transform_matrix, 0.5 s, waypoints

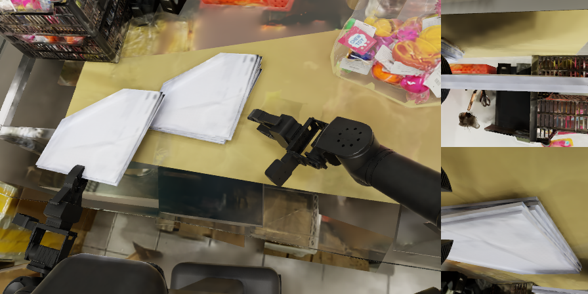R 500 -161 75, 51 66 -55, 28 47 84, 47. L 346 327 92, 98 -18 -5, 5 -1 100, 7. Camera 160 -196 852, 32 16 -93, 6 -99 -15
right matrix: -0.814 0.279 0.509 0.500 0.578 0.474 0.665 -0.161 -0.056 0.835 -0.547 0.075; gripper: 0.047
left matrix: 0.178 0.051 0.983 0.346 0.984 -0.006 -0.178 0.327 -0.003 0.999 -0.051 0.092; gripper: 0.007

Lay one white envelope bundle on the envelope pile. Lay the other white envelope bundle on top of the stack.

right matrix: -0.760 0.328 0.561 0.474 0.650 0.410 0.640 -0.214 -0.020 0.851 -0.524 0.107
left matrix: 0.181 0.064 0.981 0.396 0.984 -0.005 -0.181 0.266 -0.007 0.998 -0.064 0.098; gripper: 0.000
